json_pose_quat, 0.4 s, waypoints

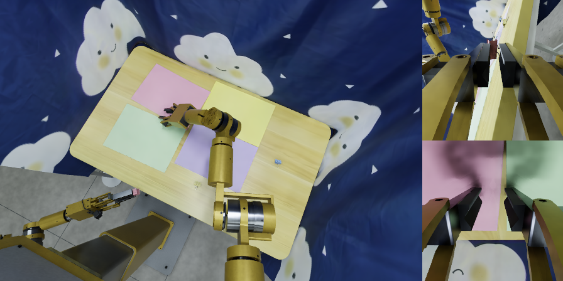R 550 84 19, 6 64 -77, -100 9 0, 28. L 195 44 26, 70 -71 0, -25 -25 -94, 10. Camera 333 -240 893, 22 10 -97, 43 -90 1
{"right": {"position": [0.550, 0.084, 0.019], "rotation": [0.251, -0.635, 0.693, 0.229], "gripper": 0.028}, "left": {"position": [0.195, 0.044, 0.026], "rotation": [0.147, -0.378, 0.596, -0.693], "gripper": 0.010}}

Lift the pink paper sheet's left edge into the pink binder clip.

{"right": {"rotation": [0.255, -0.633, 0.692, 0.234], "gripper": 0.003}, "left": {"gripper": 0.005}}
